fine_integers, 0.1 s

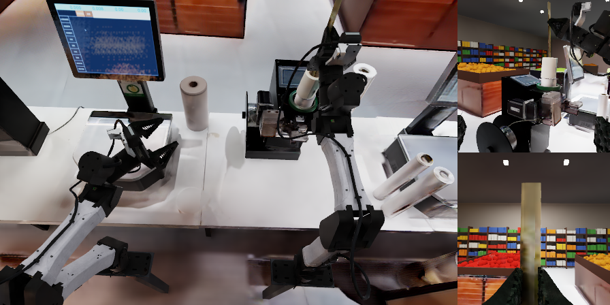R 473 -279 634, 87 5 49, 6 -100 1, 14. L 262 131 454, 55 -78 30, -82 -58 1, 94. Camera -153 -41 1000, 55 0 -83, 5 -100 3
47280,-27891,63415,-15594,-543,-26704,1357,26246,13124,45369,13516,-6917,18310,9361

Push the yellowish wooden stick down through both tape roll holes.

47126,-27795,62759,-15344,-635,-26932,44,26254,13133,45391,13519,-6906,18318,9400
